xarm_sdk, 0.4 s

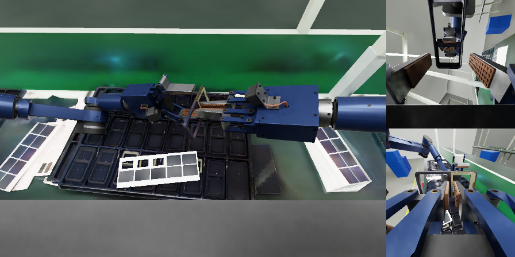R 248 -20 253, 31 88 -35, 94 -33 0, 8. L 276 -4 243, -31 -88 35, -10 -33 -94, 64. Base. Head 0 57. Camera 22 2 533, 55 1 -84, 0 -100 -1
right.set_servo_cartesian([247.7, -19.9, 252.5, 179.4, -69.7, 71.1])
right.set_gripper_position(93)
left.set_servo_cartesian([276.2, -4.0, 243.4, -69.6, 0.8, 161.0])
left.set_gripper_position(719)
base.move(0.0, 0.0, 0.0)
head.move(0.0, 57.3)

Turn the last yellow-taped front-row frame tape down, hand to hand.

right.set_servo_cartesian([247.9, -19.9, 252.6, 179.4, -69.7, 71.1])
right.set_gripper_position(55)
left.set_servo_cartesian([271.9, -10.3, 246.5, -69.5, 0.8, 160.9])
left.set_gripper_position(500)
base.move(0.0, 0.1, 0.0)
